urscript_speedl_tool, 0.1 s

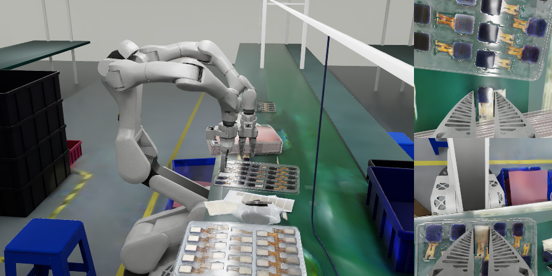R 78 793 1764, -7 98 19, 21 -17 96, 31. L 206 812 1945, 0 100 5, -99 -1 10, 40. Camera 831, 0 34 94, 100 0 0

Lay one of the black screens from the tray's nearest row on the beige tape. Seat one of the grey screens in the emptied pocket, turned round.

speedl(in_tool([0.000, 0.000, 0.000, 0.00, 0.00, 0.00]), a=5) # right
rq_move(196) # right
speedl(in_tool([-0.002, 0.001, -0.032, 0.00, 0.00, 0.00]), a=5) # left
rq_move(170) # left
